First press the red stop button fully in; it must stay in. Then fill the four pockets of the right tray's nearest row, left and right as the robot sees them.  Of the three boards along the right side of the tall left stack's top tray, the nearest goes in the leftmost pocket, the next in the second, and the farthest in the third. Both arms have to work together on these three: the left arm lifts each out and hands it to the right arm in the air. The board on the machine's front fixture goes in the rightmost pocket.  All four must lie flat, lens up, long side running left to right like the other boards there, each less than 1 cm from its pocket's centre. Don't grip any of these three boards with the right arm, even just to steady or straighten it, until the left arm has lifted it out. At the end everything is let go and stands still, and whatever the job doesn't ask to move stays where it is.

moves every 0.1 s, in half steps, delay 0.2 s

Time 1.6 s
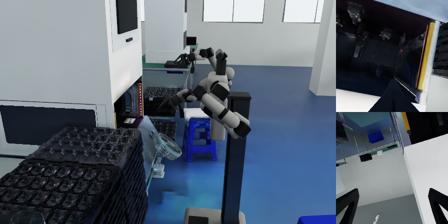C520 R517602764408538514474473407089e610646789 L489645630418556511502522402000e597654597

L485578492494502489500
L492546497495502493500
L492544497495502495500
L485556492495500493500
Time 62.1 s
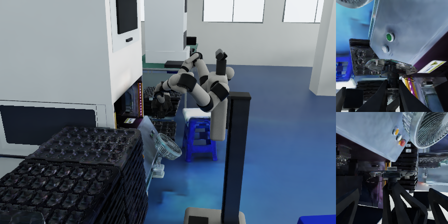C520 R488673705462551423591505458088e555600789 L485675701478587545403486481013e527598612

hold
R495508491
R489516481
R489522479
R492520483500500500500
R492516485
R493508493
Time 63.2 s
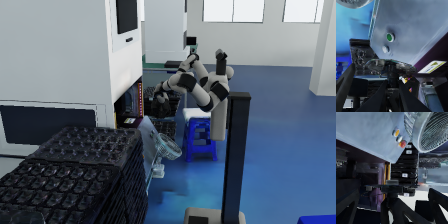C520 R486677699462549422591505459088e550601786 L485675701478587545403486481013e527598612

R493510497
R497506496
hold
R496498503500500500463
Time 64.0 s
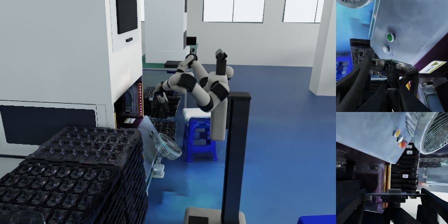C520 R485679698462550422591505459069e547601784 L485675701479587545403486481013e527598612

R500500500500500500484
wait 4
L500500500500502500514
L500500500500502500514
L502500500500500500512
hold
hold
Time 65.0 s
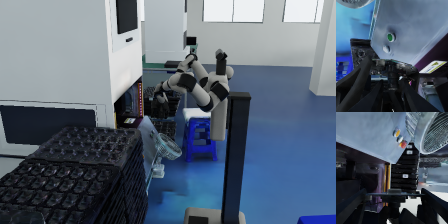C520 R485679698462550422591505459069e547601784 L485675701479587545403486481025e527598612

hold
hold
R502502512 L501488492500500500515
R503506522 L504478483500500500515
R509518545500508498490 L505474479500500498509
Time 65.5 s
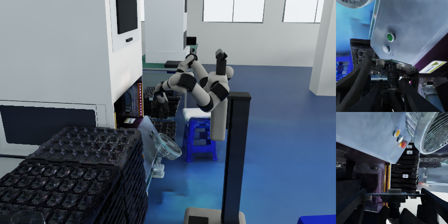C520 R485680699462550422591504459069e549602785 L485674700478587545403486481035e528598611

R511524561500514498490 L507480481
R514526567502518498490 L505484481
R509522565502518500490e538504527 L497488480500498500517
R508522568502520500490e538504525 L487492480502496500517
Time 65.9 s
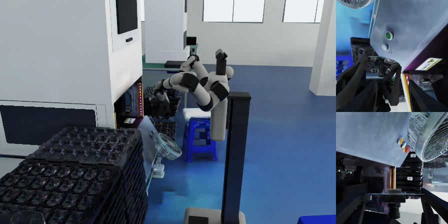C520 R487684709457551425587502451069e553604789 L486670697479587545403486481039e530597609

R508522568502520500490 L483494480504494499510
R504510540502512502490 L488496488
R502512542502512500490 L482500490504496497500
R506518556502514500490 L470504490504492497500
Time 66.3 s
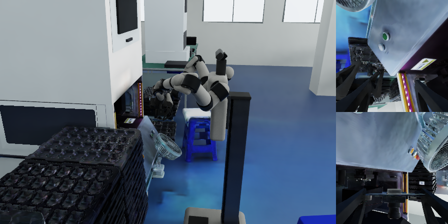C520 R488689722448552432580501440069e561606795 L483668694477586546404486478055e532598606

R510530573502520498490 L460506490506490499500
R504514544502512500490 L479506495504494499500
R500510542504512501490 L479510493504494499500
R504516556504516501490 L471510492506492499500
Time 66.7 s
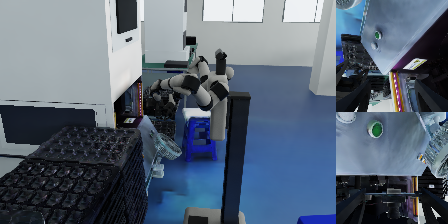C520 R491694733443554438574500432069e567608797 L477668692475585547405487472055e532600606

R510528571502520498490 L460510490506490499500
R502512542502512500490 L477508495504494499500
R496508545504512501490e502488498 L477506495504494499500
R502516558504514501490e504488497 L471508492504492499500e493490509
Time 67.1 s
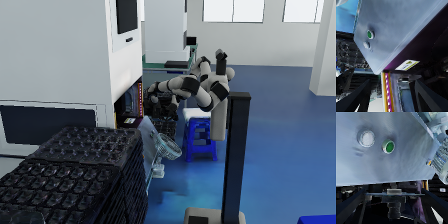C520 R493699742439556444567498425069e571608799 L472669691472583548406488467055e531601606

R512532571504518497490 L462510489506490499500e491488509
R507518546502512500490 L477504495
R502510544502512502490 L473498498504494501500
R504518558504516499490 L469502494504492499500
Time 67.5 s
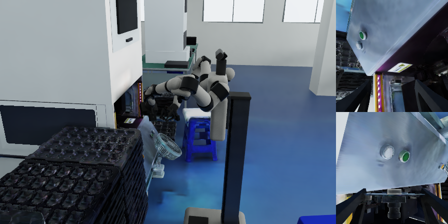C520 R495703753434557451558498419069e572607799 L466671689470582549408489462055e529600607

R511530575504520497490 L460506492506490499500
R504516544502512500490 L479512493504494497500
R504516544502512500490 L481512495506494497500e493488509
R506520556502516498490 L473508494506492499500e492486513
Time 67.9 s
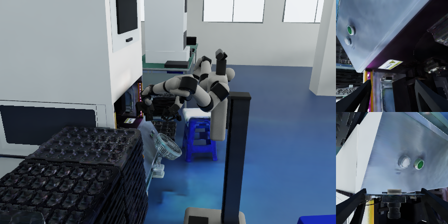C520 R497707764430559459550498413069e573608799 L460671688467580550410489458055e528600608

R512530573503520495490 L464504491506492501500
R507518546502512498490 L476496499504496501500
R508518543500512498490 L477506495504494499500
R512526557500516498490 L475512494506492497500
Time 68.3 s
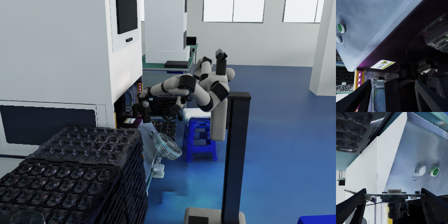C520 R497711775427560467541500409069e575610799 L454672687464578551412490453055e527600610

R518536572501522496490 L464512489508490497500e486498516
R514526540499514496490 L479510495504494497500e490490516
R514524540499512496490 L481508497502496498500
R514526557499516496490 L471498498506494501500
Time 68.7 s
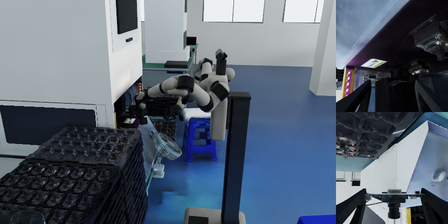C520 R499715785425561476531499405069e577612800 L449675684462577551415493448055e525600612

R518534570501520496490 L460502492508490501500
R516526538499512496490 L481510497506494497500
R516526540499514496490 L481512497504496497500
R516530554499516496490 L473510494506494497500e488502516
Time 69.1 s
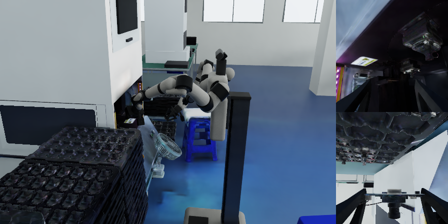C520 R501719796424562483521500402069e578615801 L443674684459575551418493444055e523601614

R520538572501520494490 L464510489506490499500e486504518
R514526540499512496490 L481510495504494497500
R514524538499512496490 L479508497504494499500
R512526553499516496490 L471508496506492499500
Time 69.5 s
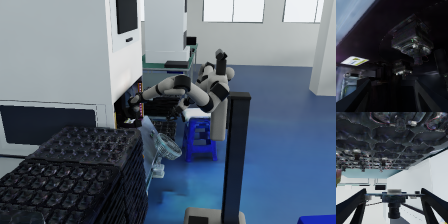C520 R503724807424564492510500401069e581620801 L438676682456574551420495440055e521602616

R517532564501520494490 L469508494508492499500
R518528540499514496490 L481510497506496497500
R514530524497508496490 L485510496504496497500
R509532519500506498490 L483508496504496497500
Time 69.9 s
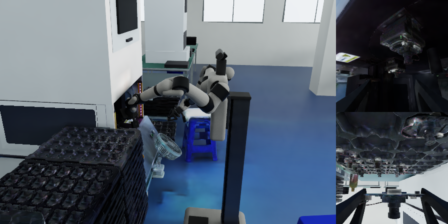C520 R505727816424565500500501400069e584625801 L433676681454572552423497436055e519604618

R510534517 L483508496504496499500
R518536510499504496490 L487508496
R520532509497504494490 L493510497504496497500
R517528506 L492506497
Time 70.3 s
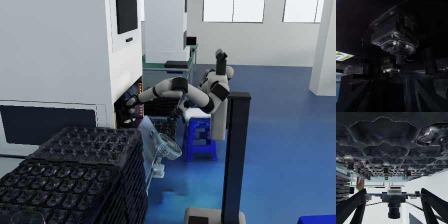C520 R504731820424565503497500400069e589633801 L429677680453571552425498434055e518605620

R517526506499502496490e544554482 L492506497
R524536501499504494490e540552480 L494504499
R517528504e544556480 L494504499502498500500
R507516509e553562476 L496506499
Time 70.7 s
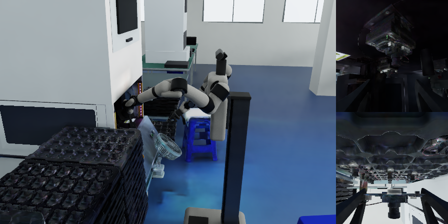C520 R506735821424565503495498400069e590637800 L428677680452571552426499433055e518606621

R495504507e583576474 L496506499
R497502505e603586473 L498504498
R501504506e605586473
R501504506e605586473
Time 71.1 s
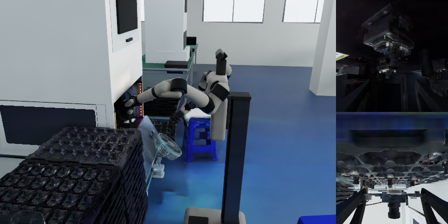C520 R506737821425567503495499400069e584634800 L427678680452571552426499433055e517606621

R501504504e605586473
R501504504e605586473
R500504502e605586473
R500504502e605586473
R500504502e605586473
R500504502e605586473
R500504502e605586473
R500504502e605586473
R500504502e605586473
R500504502e605586473
R500504502e605586473
R500504502e605586473
R500504502e605586473
R500504502e605586473
R500504502e605586473
R500504502e605586473
R500504502e605586473
R500504502e605586473
R500504502e605586473
R500504502e605586473
Re605586473
R502506500502504498490 L497512505
R502506500 L497512505
R502504498 L501510504
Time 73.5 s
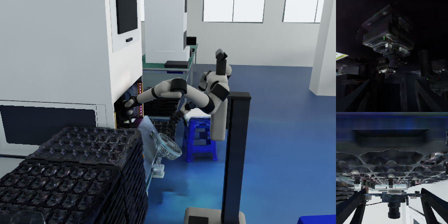C520 R506737823426567506493501400069e584634800 L426679680451570552426499432055e517607621

R504504497
R501502496
R501502496
R504504497
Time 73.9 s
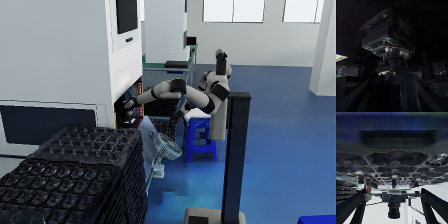C520 R507737823426567507492502400069e584634800 L427680680452571552426499432055e517608622

R504502497
hold
hold
R496498499
R496498499
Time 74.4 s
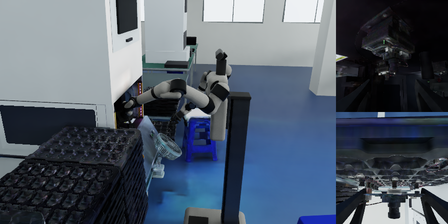C520 R508738823427568507492501400069e584634800 L427680680452571552426499432055e517608622

hold
R496498499
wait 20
L491518507
L482536517
L486540518
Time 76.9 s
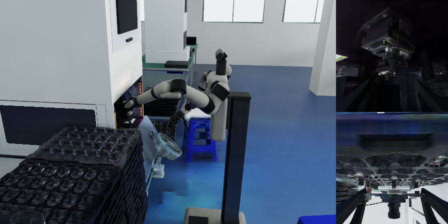C520 R507738823426567507492501400069e584634800 L425680681451570552427499432055e516609624

L496538515
R500500502500500500514 L497518505502500498460
R500500500500500500510 L498506500502498500460
R500500502500500500508 L500502498500498500460
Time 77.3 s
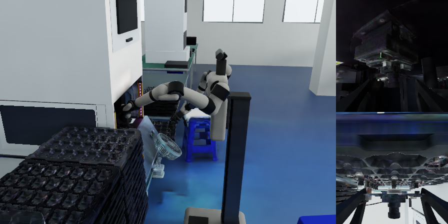C520 R507738823426567507492501400070e584634800 L423686683452571552426500432042e514612627

L500504500500500500480
L500502500500500500488
L500502498500500500488
L500502498500500500488
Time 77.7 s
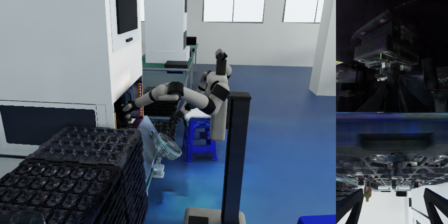C520 R507738823426567507492501400077e584633800 L423686683452570552427500432013e514612627

R502482500 L500500498500490500490
R502466500 L500498498500482500490
R490456501 L504496499500484498490
R478454503503498506500e501468504 L506498501498488498490
R484462500e502474502 L504498501498490498490
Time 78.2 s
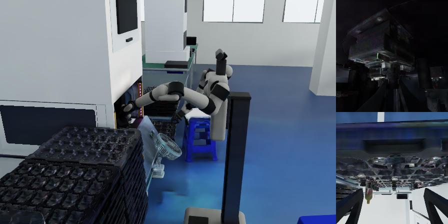C520 R509733823427568507491500400077e584629801 L422685682446570547434500425013e514612626

R494476499 L503498504500490500490
R496482499 L503498504500492500490
R496482501 L505498503500494500490
R498484500 L503496504500494500490
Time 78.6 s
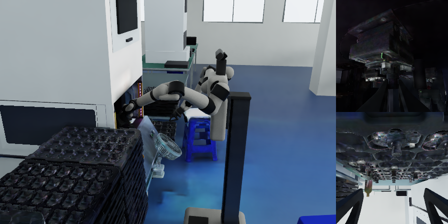C520 R508729823426567506492500400077e583624801 L422685682443570543439499421013e515611625

R498488500 L505498503e499484506
R498494502 L503498504500488498490e501482504
L500496502500478500490
L503496504498474500490
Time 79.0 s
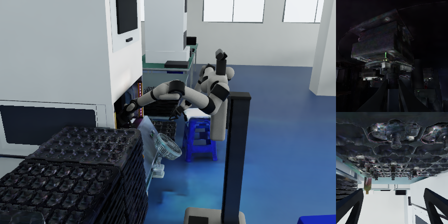C520 R507727823426567506492501400077e582622801 L422685681441570540445500417013e515610625

L505498505500476500490
L503498506500476500490
L505500505502474500490
L505500507502474500490e499488508
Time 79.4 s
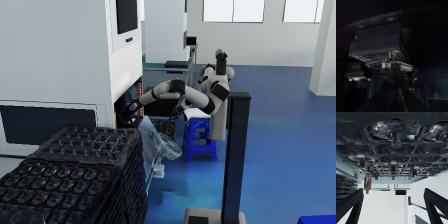C520 R507727823426567506492501400077e582622801 L422685681434571527461499408013e515608624

L505502509502476500490e496488513
L505502507498488500490
L505502505
L505502505500502498528
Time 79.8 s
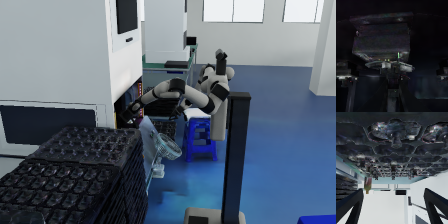C520 R507727823426567506492501400077e582622801 L422685681430570516478500403013e515608625

L505500505500502498528
L505500505500502500523
L503500504500502500505
L503500504
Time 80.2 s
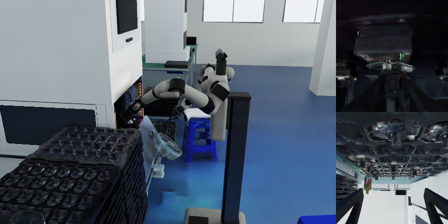C520 R507727823426567506492501400077e582622801 L423686681431570516477500403039e515607625

hold
hold
L498498502500514500500
L498498502500526500500
L497498496498530500500
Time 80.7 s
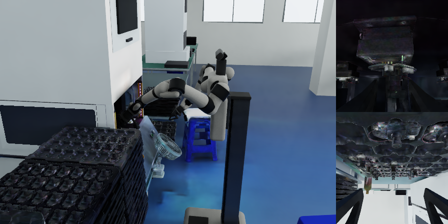C520 R507727823426567507492501400077e582622801 L424686683432571520473501404039e515607625

L495498493498530502500
L495498497500532502500
L497502496500532500500
L499504496498530500500
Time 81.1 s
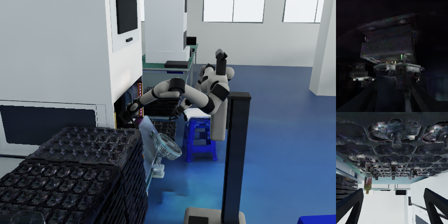C520 R507727823426567507492501400077e582622801 L423685683439570537449501414039e515608626

L502508498498532498500
L499508496498532498500
L497506496498530500500
L500508498500518500500
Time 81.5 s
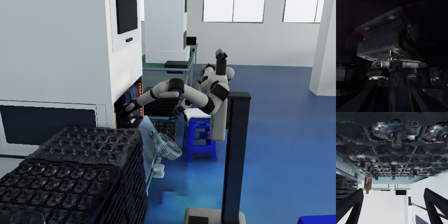C520 R507727823426567507492501400077e582622801 L423685683448570548432501426039e514609627

L500508498e499516496
L499506496e501512494
L500504498
L497502492
